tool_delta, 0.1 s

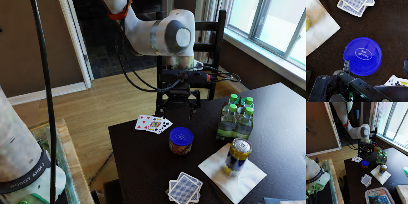R 71 489 477, -3 91 -42, -100 1 8, 87. Camera 623, -2 65 76, 100 3 0

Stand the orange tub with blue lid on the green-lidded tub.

R474486512503509494501
